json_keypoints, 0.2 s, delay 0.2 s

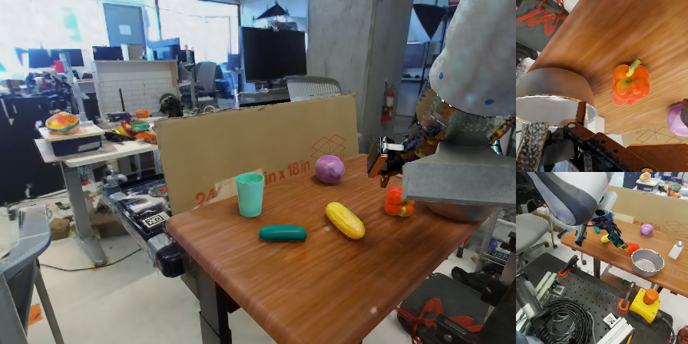R 477 -11 71, 42 -50 -76, 75 66 -2, 88. Camera 275 431 253, 76 -55 -35, -59 -81 -1
{"arm": {"points": [426.3, 49.2, 161.6, 436.3, -46.4, 71.7, 517.7, 24.9, 70.1]}}

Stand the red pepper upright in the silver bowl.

{"arm": {"points": [431.2, 60.9, 147.5, 439.5, -39.1, 62.3, 525.1, 27.1, 61.8]}}
